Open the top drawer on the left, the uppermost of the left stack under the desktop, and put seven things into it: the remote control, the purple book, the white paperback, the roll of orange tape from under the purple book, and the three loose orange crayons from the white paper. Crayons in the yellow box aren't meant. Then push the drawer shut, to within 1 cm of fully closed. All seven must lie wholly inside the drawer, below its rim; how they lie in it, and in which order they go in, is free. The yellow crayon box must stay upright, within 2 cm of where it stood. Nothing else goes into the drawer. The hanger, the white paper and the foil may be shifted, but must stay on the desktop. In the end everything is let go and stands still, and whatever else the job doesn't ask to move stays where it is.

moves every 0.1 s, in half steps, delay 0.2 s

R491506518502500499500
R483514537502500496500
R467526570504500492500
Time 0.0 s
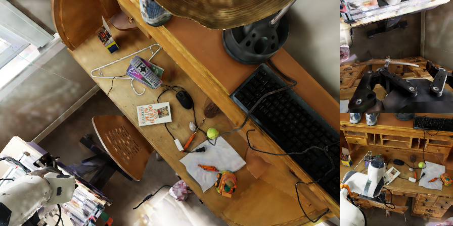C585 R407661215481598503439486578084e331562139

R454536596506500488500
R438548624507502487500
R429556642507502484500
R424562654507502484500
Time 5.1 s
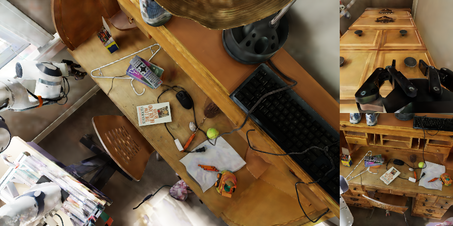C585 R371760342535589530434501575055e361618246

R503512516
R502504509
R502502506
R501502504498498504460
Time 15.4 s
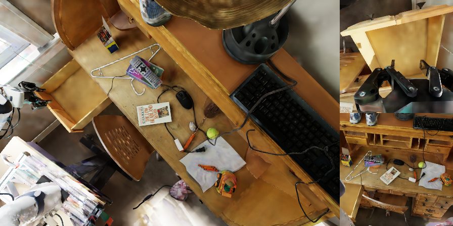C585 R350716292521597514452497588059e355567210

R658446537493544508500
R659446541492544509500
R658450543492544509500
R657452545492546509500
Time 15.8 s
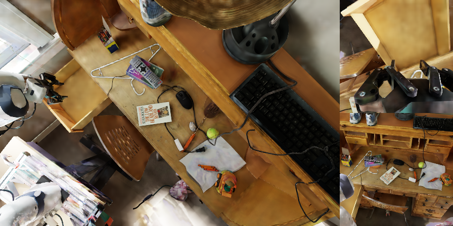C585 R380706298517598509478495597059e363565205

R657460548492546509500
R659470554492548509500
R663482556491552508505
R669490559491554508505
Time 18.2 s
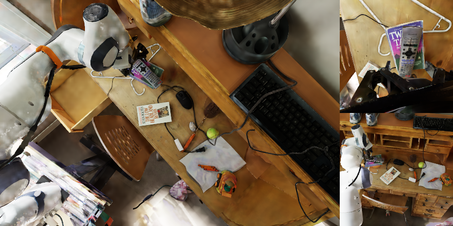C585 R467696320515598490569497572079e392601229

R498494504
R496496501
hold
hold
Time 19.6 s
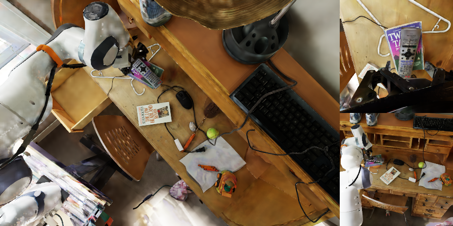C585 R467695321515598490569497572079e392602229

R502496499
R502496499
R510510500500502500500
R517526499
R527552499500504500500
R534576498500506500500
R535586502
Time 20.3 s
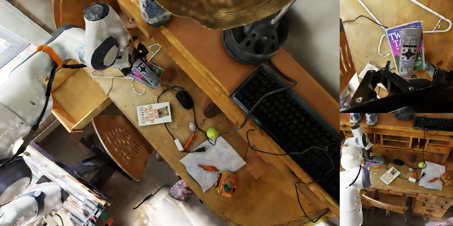C585 R468697320514598490570497572079e393603229

R535586508
R530568515
R528550519
R525530521
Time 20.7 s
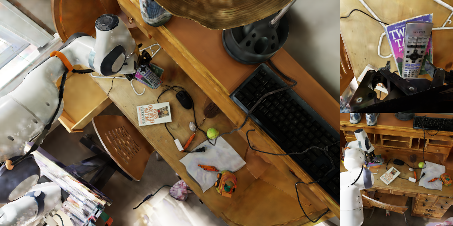C585 R470708317513598488571499570079e395607230

R521520519
R518516519
R518512519
R519512521505500496460
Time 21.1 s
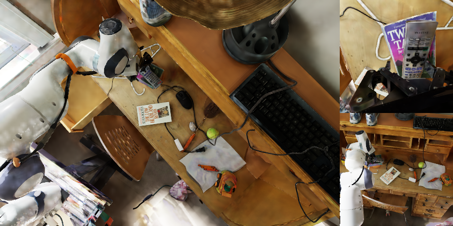C585 R470710317513598488571499570079e395610231

R518512519505500496460
R518510516503500497460
R516506513503500497460
R510500510502500499460
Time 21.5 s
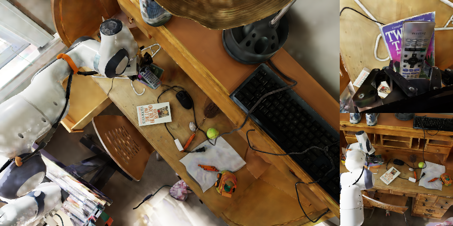C585 R471711318514598489571498570062e396611231

R505496506502500499460
R503496503500500500460
R500496500500500500460
hold
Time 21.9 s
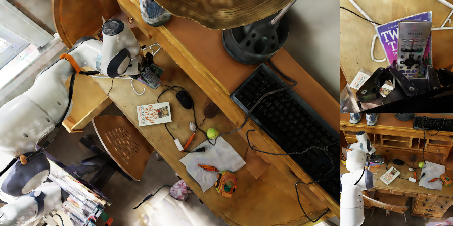C585 R473712320514598490571497570051e396613231

R499496498
R499496498
R499496498
R497478497
R495460497
R487442493
R476428486
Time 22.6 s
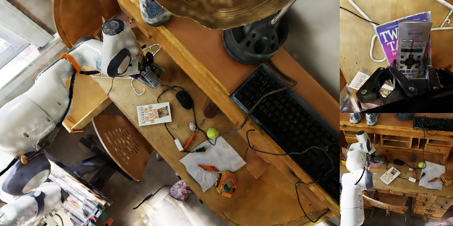C585 R473712320515598491571496570051e396613231

R471432480
R467442475
R469462471494500502490
R473478470494500502490
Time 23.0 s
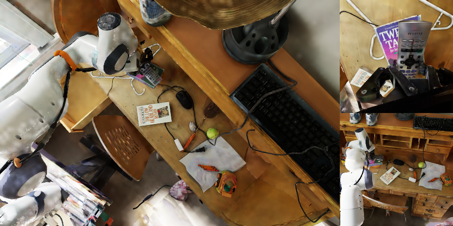C585 R473704322515599493571494570051e396610231

R477486472493500501490
R481490474493500501490
R483490475
R484488477
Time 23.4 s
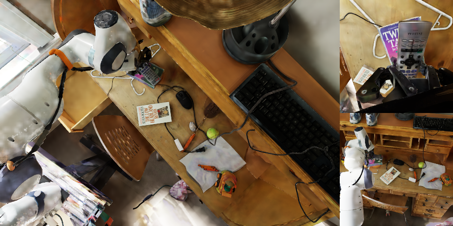C585 R471702321515599492571495570051e395607230

R482490478
R484496480
R487504484
R494508489
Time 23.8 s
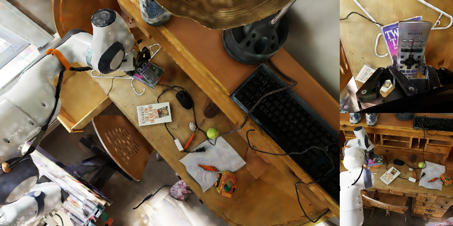C585 R470700320515598491571496570051e394605229

R501510494
R504506499
R507502502
R508500504
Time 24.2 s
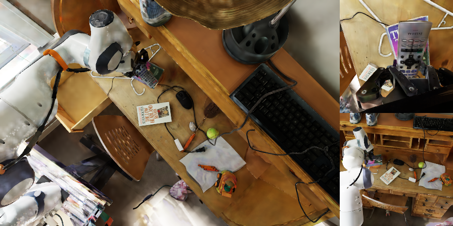C585 R468700318514598489571498570051e394603229

R507500505
R505500506
R503500507
R503500507
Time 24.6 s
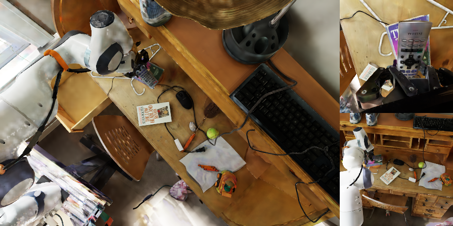C585 R469700318514598489571498570051e394603229

R503500507
R503500507
R503500507
R502502506
R504502505
R503504503
R503504503
R486502496503494500490
R468498489503490500490
R432490473501480502490
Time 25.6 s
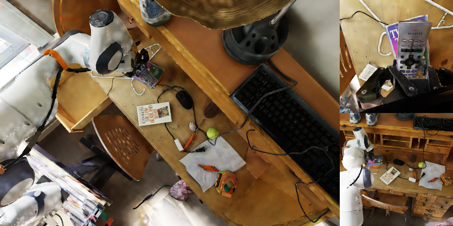C585 R469700318515598490571497570051e393602228

R398480453500470503490
R354474443500458503490
R321472436501452504490
R293478438499446506490
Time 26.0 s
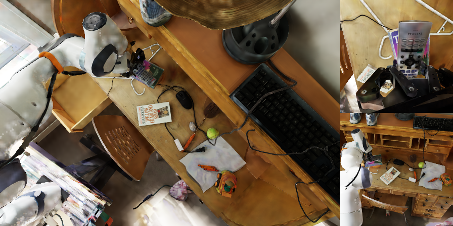C585 R461700319517598493564494577051e389596226

R282488439498444504490
R283494444500442503490
R287498446501442502490
R294500448501442502490
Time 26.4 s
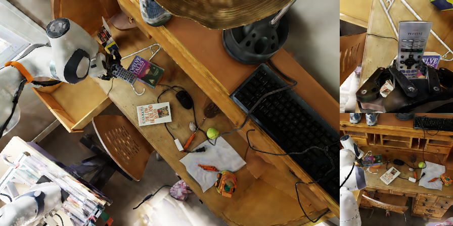C585 R433699318516599499543494590051e380582220

R301500450501444502490
R305500452501444502490
R307498455501444502490
R311504457503442500490
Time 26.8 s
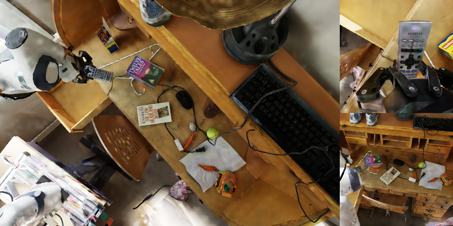C585 R407701316515599504521493598051e373575216

R314508460503440500490
R321528462502438499490
R329548466502434499490
R355586473504432499490
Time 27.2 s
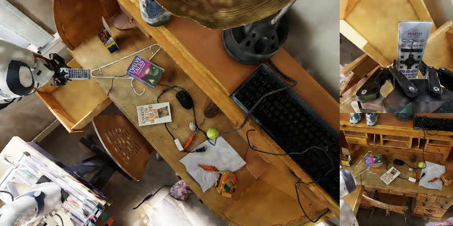C585 R378704316512599509494492599051e366571214

R377618481503432500490
R414654489503436503490
R443678497503438503490
R473688514503444503490
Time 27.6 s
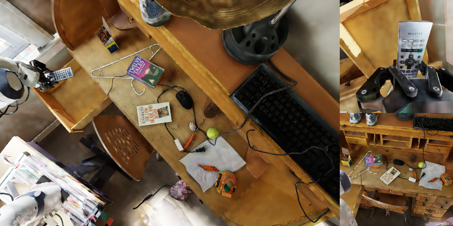C585 R355715314509598515463490592051e363575219

R488688530501450502490
R505672550503462500490
R517654566504472502490
R525628572506482501490
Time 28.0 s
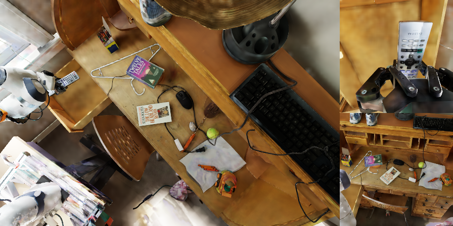C585 R352742314504599516441490580051e365591233

R529608574506488501490
R525584567504490502490
R524570558504492502490
R515550544503494503490
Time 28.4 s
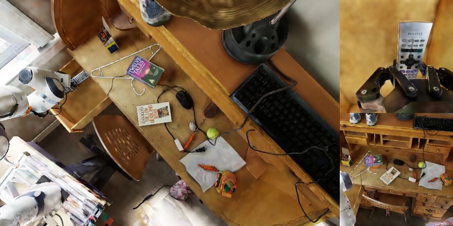C585 R357762322504599517435490576051e368610242

R506536533
R496520521
R492508512
R488500504
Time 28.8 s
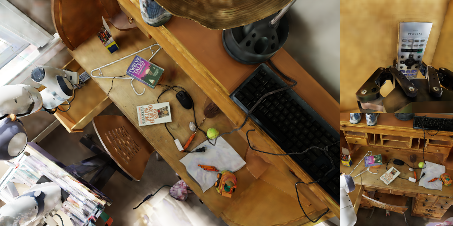C585 R361771328503598519434488574051e370620245

R487496500
R487494497
R492494496
R496496495
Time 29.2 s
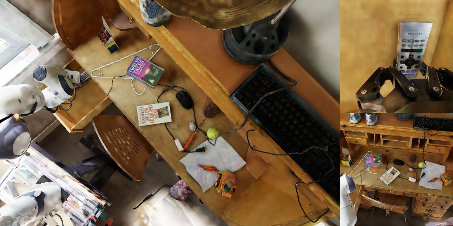C585 R361771329503598519434487574051e371622245

R499496496
R500498497
R499498496
R499498496
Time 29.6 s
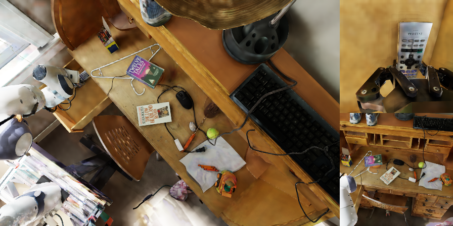C585 R360771329502598518433487574051e372622245

R499498496
R500498497
R500498497
R500498497
R500498497
R500498497
R500498497500500500514
R500498497500500500512
R500498497500500500512
R500498497500500500506
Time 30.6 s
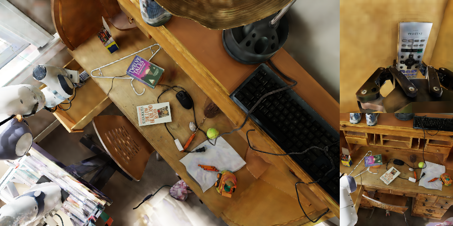C585 R360771329502598518433488573056e372622245

R499498496
hold
hold
hold
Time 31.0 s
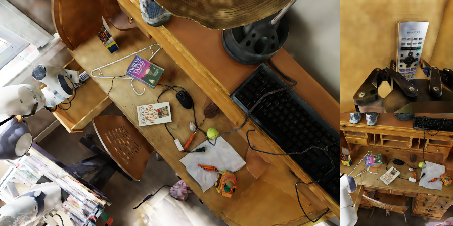C585 R360771329502598518433488573062e372622245

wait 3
R502482499
R501464494
R498428488
R497396480
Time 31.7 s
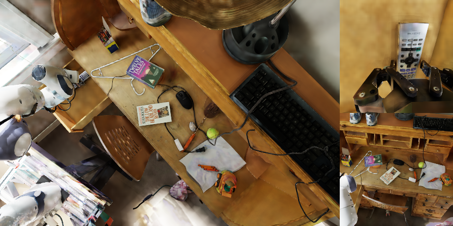C585 R360770329502598518433488573062e372620244

R495358471
R493330459
R506314447492498493500
R517308438487494487500
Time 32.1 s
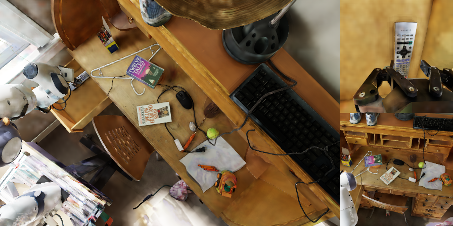C585 R359756329501598520433486573062e373609240

R544326431476484473500
R563346429467476462500
R577378433461470457500
R578402440459468456500
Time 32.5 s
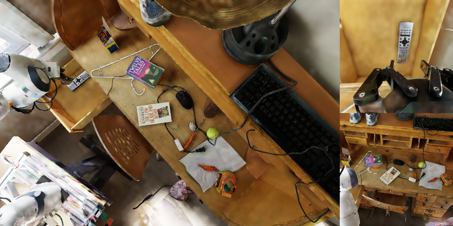C585 R364730322510598514429497571062e374589229

R578422450458466457500
R577432459458464457500
R581436470460462453500
R587438481462462453500
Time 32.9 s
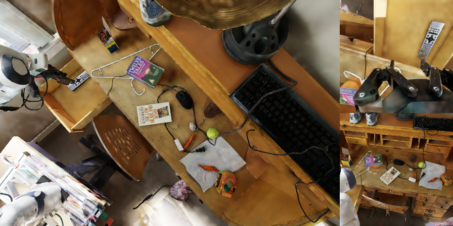C585 R377714312533594497423529557062e369578221

R594444489465460451500
R599450495468458451500
R604462498471454451500
R607472499475452453500
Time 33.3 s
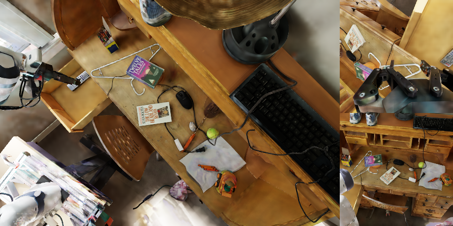C585 R394704306561578490427561532062e366576220

R610486499479448455500
R612496499484446454500
R612510505489444458500
R608524513496444463500
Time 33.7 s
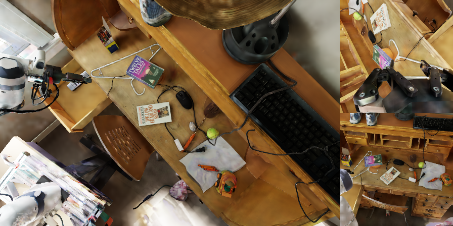C585 R413699306581558501442581509062e365576220

R599536518499446470500
R592546521501448473500
R579548521501454479500
R570550523501458482500
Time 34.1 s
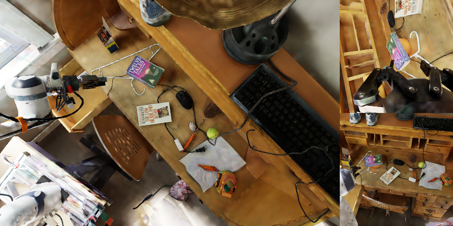C585 R432700306589538525462592494062e368577221

R556546522499466486500
R548542521498472488500
R533536519499480493500
R526530520501486494500
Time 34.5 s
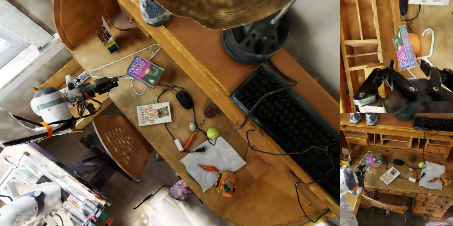C585 R443704308586528543474596488062e372581223

R515524519500492497500
R509522518
R507520518
R507518518
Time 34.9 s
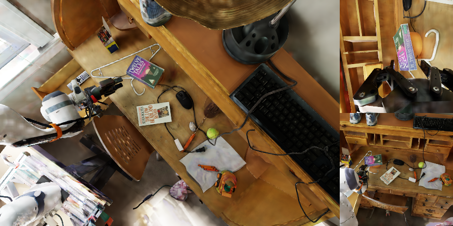C585 R445705308584526548477596487062e373582224

R507518518
R507518518
R507518515
R504514512
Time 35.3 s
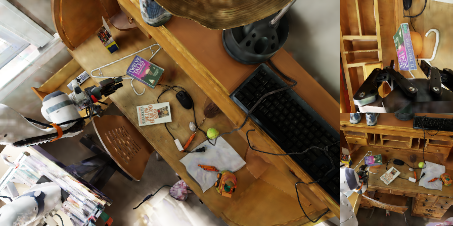C585 R446705308584526548477597487062e373583225

R502510506
R501504502
hold
R499496498
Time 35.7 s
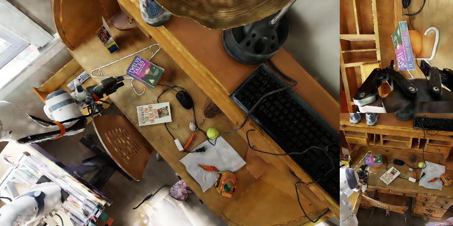C585 R446708310584526548477597487062e374585226

R499494498
R499496498
R497496497
R497496497
R497496497
R497496497
R497496497
R508504504
R518512509
R539526523
R554542536
R568554546
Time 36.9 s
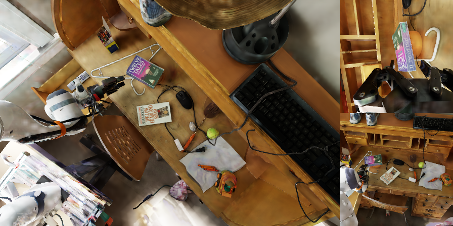C585 R448707310584526548478597487062e374586227

R574560548
R570556546
R564550544
R547542536
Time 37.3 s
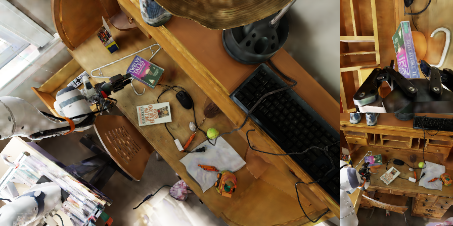C585 R457711315584525548479597488062e377592230

R536536532
R522530524
R514526517
R509524511
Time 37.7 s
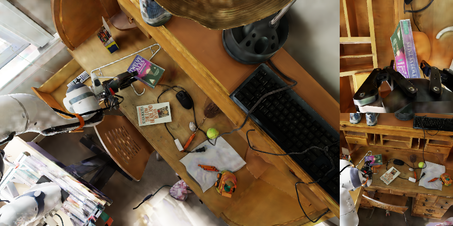C585 R463713319584525548478597488062e380596232

R506522508
R508508507
R509494508
R508484507
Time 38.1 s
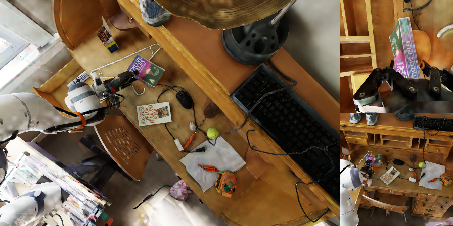C585 R463715320584525548478597488062e381598233

R505478503
R501482502497498500460
R502484499496498498460
R500484497496500498460
